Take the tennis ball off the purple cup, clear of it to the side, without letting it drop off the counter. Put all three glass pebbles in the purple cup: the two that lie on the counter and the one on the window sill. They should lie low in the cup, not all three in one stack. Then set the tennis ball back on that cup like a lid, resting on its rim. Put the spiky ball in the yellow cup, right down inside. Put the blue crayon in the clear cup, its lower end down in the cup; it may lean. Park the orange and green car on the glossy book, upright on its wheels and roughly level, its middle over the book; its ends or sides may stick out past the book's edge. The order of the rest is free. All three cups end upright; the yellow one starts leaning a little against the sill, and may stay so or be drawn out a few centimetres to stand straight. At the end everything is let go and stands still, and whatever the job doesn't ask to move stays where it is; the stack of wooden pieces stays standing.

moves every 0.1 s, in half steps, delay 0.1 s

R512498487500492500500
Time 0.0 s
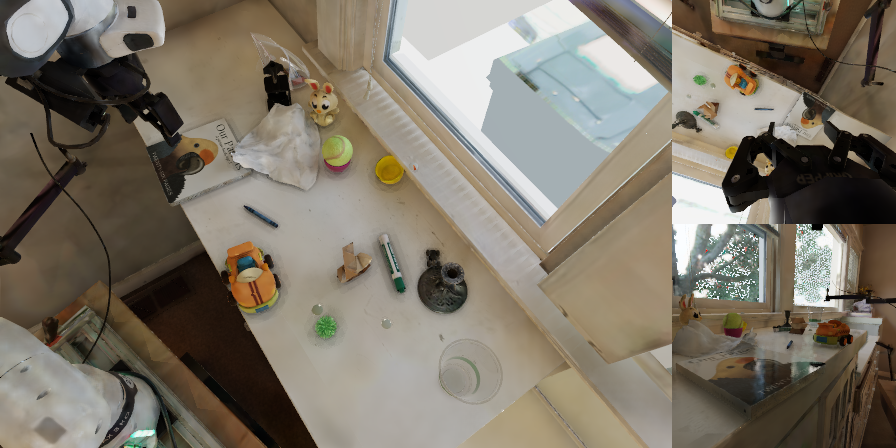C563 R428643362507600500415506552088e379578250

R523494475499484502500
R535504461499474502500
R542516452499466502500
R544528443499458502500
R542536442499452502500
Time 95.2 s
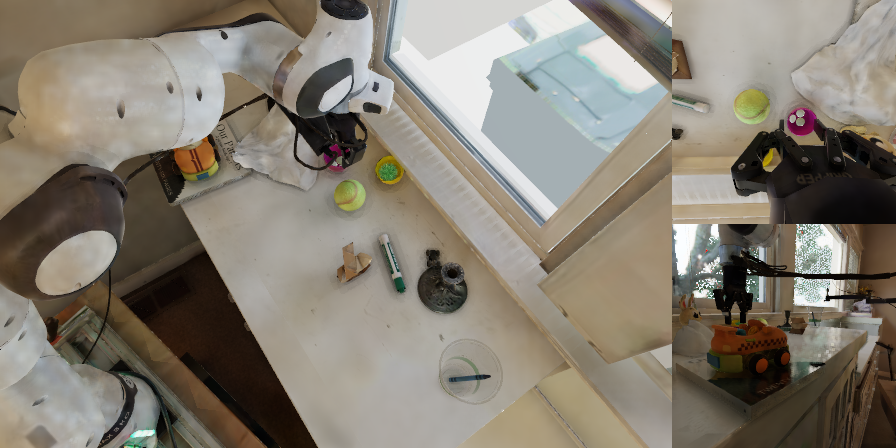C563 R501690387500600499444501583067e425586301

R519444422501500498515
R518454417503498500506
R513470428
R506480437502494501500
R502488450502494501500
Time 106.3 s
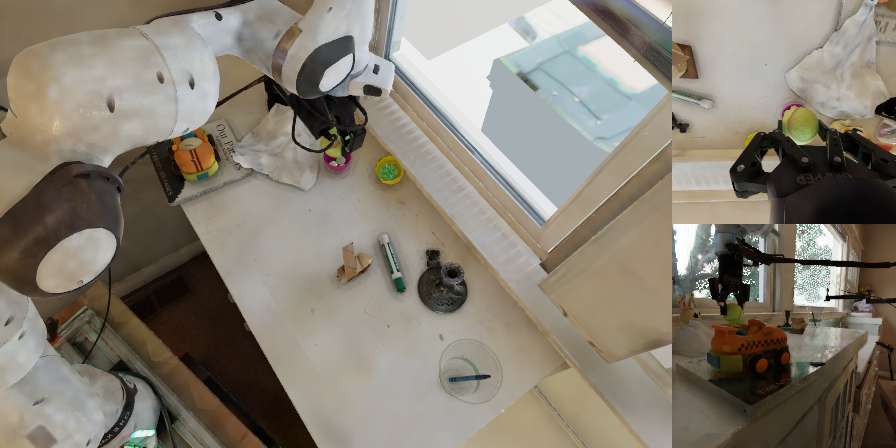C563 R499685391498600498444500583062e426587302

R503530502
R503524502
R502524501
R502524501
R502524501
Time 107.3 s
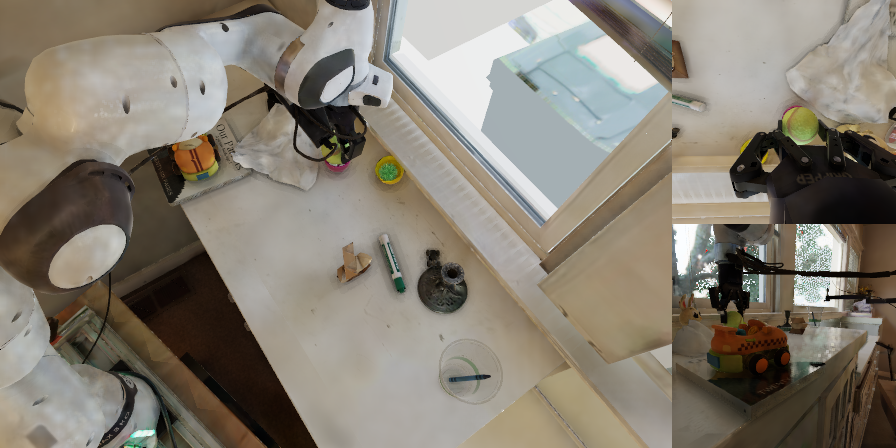C563 R500690391498600498444500583062e427588304

R502508501
R500506500
hold
R498498496
R498496496
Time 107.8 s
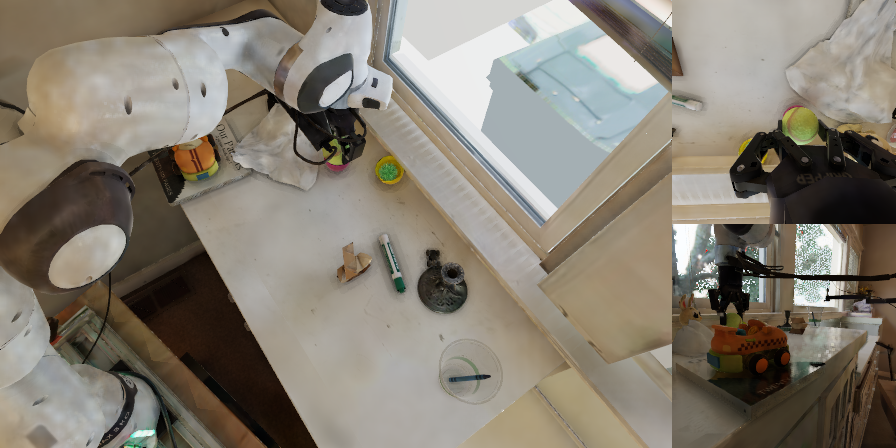C563 R500692391499600500444500583062e427588304

R498496496
R498496496
R498496496
R500496497
hold
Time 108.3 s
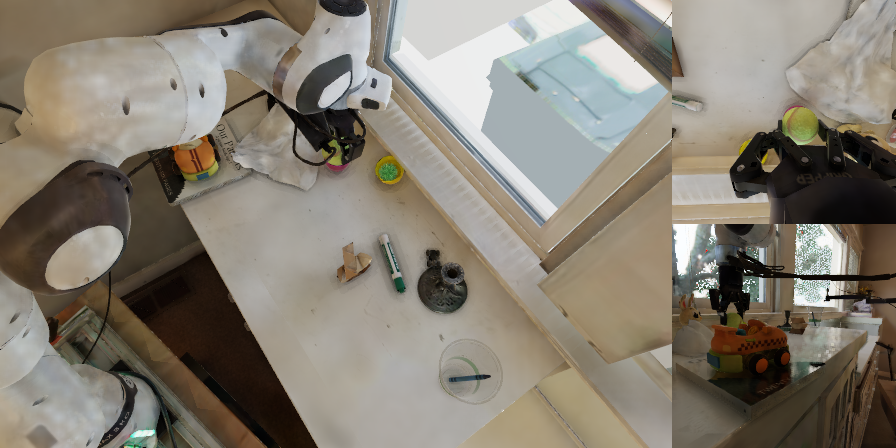C563 R500691391500600500444500583062e426588303

hold
hold
hold
hold
R500502500500500500520
R500502500500500500520
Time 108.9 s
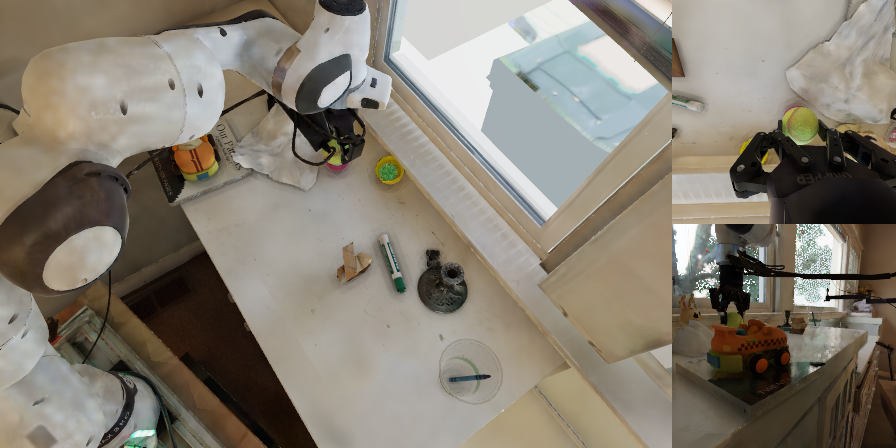C563 R500691391500600500444500583062e426588303

R500502500500500500520
R500502500500500500513
R500476500
R500450500
R500426500
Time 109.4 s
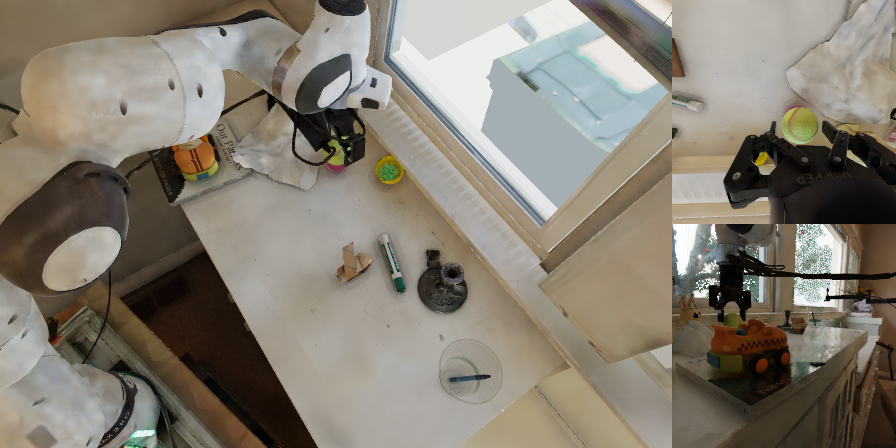C563 R500690391500600501444500583082e425587302

R497408498
R490404493
R482406487
R470416481
R459424475
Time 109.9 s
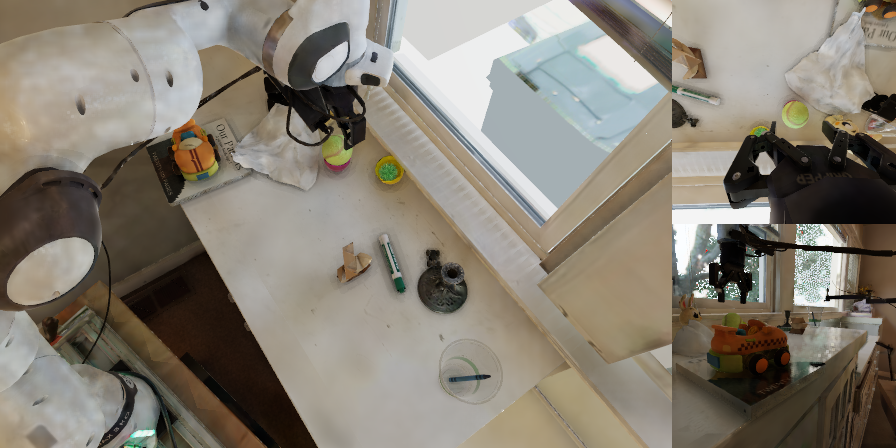C563 R498673389501600502443499582082e422584298

R455436473
R454448472
R465468477
R476486482
R484498488
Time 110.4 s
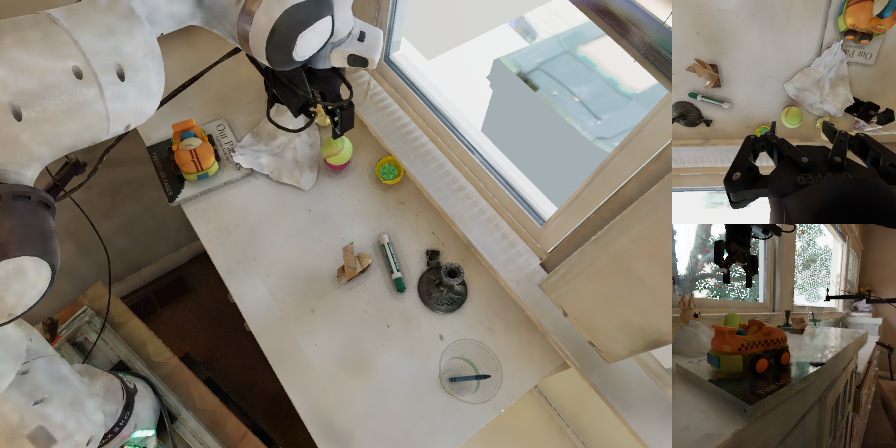C563 R493663386501600502443499582082e417580293

R489504495
R491504496
R492502497
R493502500
R496500502
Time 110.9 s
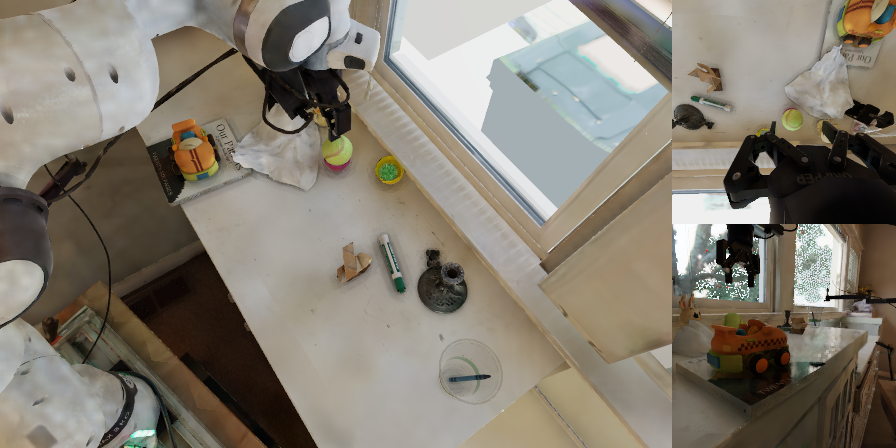C563 R492664385500600501443499583082e416580292

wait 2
R503498502
R504498501
R504498501
R504498501
R504498501
R504500501
R503500502
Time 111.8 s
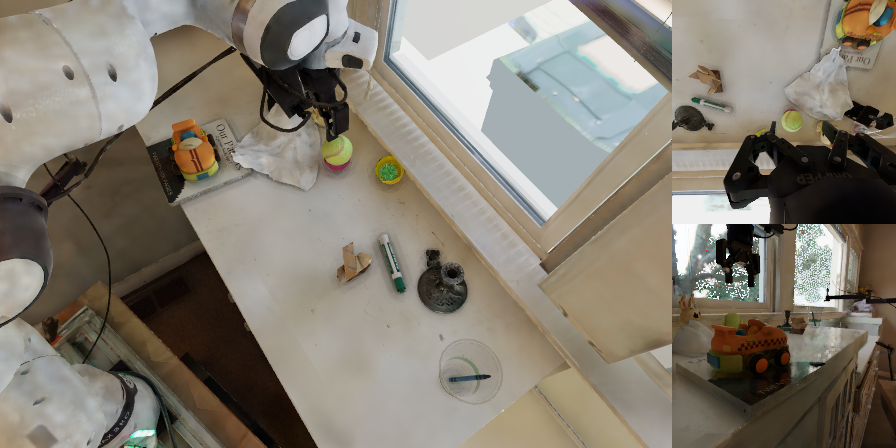C563 R491663385500600500444500583082e416580292

hold
hold
hold
hold
hold
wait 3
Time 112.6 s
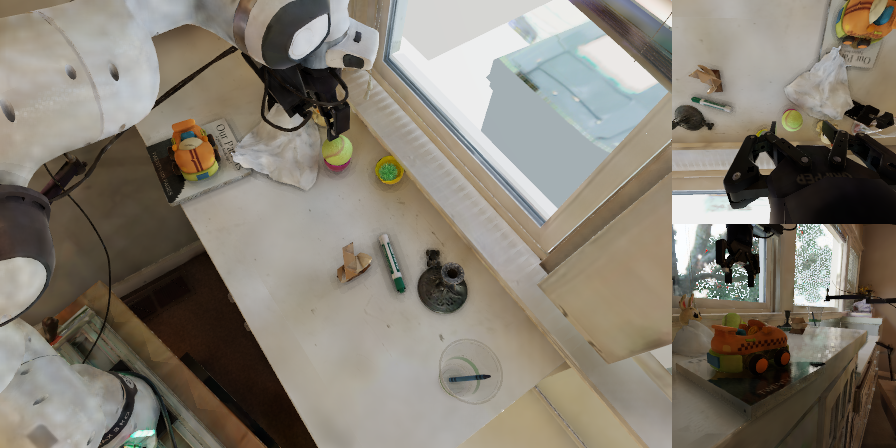C563 R491664385500600500444500583082e416580292

hold
hold
hold
hold
hold
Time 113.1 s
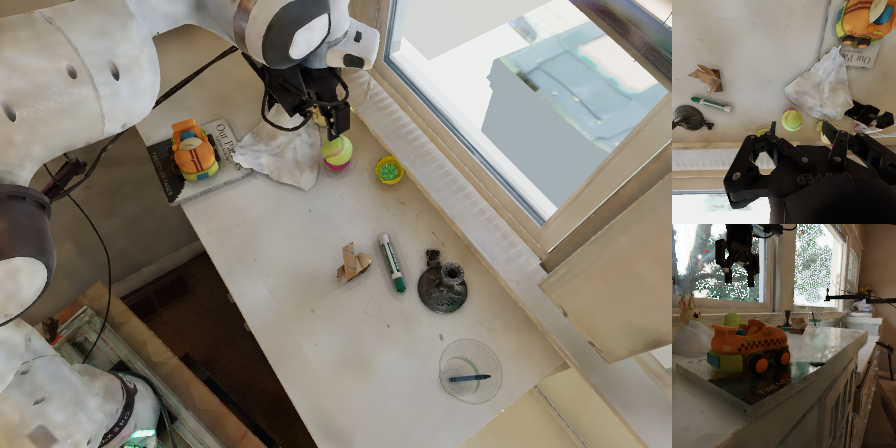C563 R492664385500600500444500583082e417580292

hold
hold
hold
hold
hold
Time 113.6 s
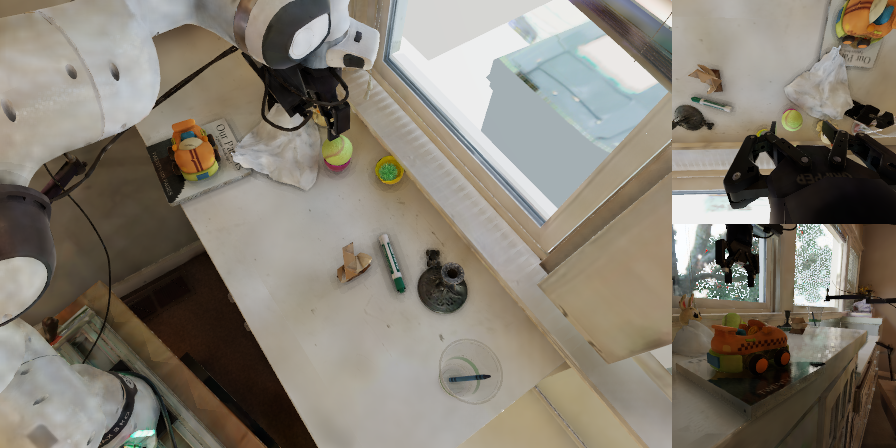C563 R492664385500600500444500583082e417580292

done
